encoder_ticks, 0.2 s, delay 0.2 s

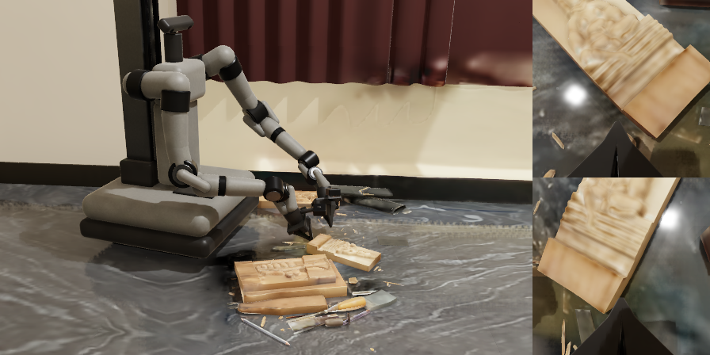R joints -1 10 -24 -91 34 52 13, 474 -5 73, 42 36 -83, 26 -93 -27, 0. L joints -20 30 -38 -71 11 14 -34, 508 133 69, 37 -55 -75, -83 -56 1, 0. Camera 952 -1632 905, -34 88 -34, 93 36 0
2040,2157,1779,1018,2435,2635,2191,0,1823,2389,1619,1238,2169,2206,1661,0

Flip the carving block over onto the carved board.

2038,2146,1779,1065,2409,2600,2160,0,1831,2347,1641,1309,2131,2165,1644,0
